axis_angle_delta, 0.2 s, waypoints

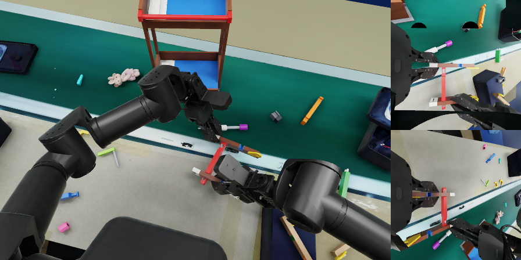R 312 -68 70, 13 48 -87, 96 -26 0, 14. L 464 -31 48, -17 -45 -87, -96 26 5, 14. Camera 126 -43 881, 38 10 -92, 25 -97 0

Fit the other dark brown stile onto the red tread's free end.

right position: 0.0 0.0 0.0; rotation: 0.39 -0.72 -0.57 0.1; gripper: 0.0
left position: -1.0 0.2 -0.1; rotation: 0.81 0.59 -0.03 0.1; gripper: 0.0
